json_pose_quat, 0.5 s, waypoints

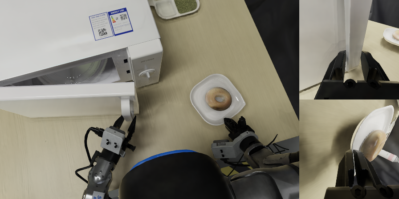R 145 -230 52, 71 6 -70, 67 21 71, 3. L 220 50 112, 77 -60 -21, -62 -79 0, 24. Camera 109 22 708, 24 -6 -97, -26 -97 0
{"right": {"position": [0.145, -0.230, 0.052], "rotation": [0.284, 0.568, 0.725, 0.265], "gripper": 0.003}, "left": {"position": [0.220, 0.050, 0.112], "rotation": [0.204, 0.736, -0.255, 0.592], "gripper": 0.024}}

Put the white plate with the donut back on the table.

{"right": {"position": [0.121, -0.259, 0.041], "rotation": [0.290, 0.647, 0.670, 0.220], "gripper": 0.000}, "left": {"position": [0.254, 0.041, 0.111], "rotation": [0.189, 0.748, -0.237, 0.590], "gripper": 0.000}}
